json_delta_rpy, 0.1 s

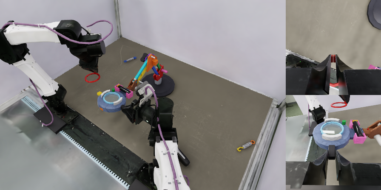R 106 -58 194, 3 100 -6, 99 -4 -16, 16. L 184 192 219, 57 26 -78, 44 -90 2, 10. Camera -230 -399 776, 54 42 -73, 60 -80 -1

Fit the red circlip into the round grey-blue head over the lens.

{"right": {"grip": 0.00}, "left": {"position": {"x": -1.5, "y": -12.8, "z": 5.1}, "rotation": {"roll": 0.0, "pitch": 0.2, "yaw": -2.1}, "grip": 0.00}}
